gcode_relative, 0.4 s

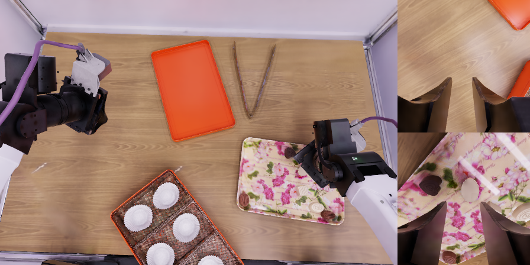R 298 -293 65, 29 -28 -91, -75 -66 -4, 47. L 380 243 193, 50 -27 -82, -48 -87 0, 29. Camera 171 3 752, 29 1 -96, 3 -100 0

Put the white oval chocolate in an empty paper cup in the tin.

T1 G91 G1 X-0.3 Y0.0 Z-0.3 A0.0 B0.1 C-0.1 S46.3
T2 G91 G1 X-0.5 Y0.0 Z-0.5 A0.0 B0.0 C0.0 S27.8
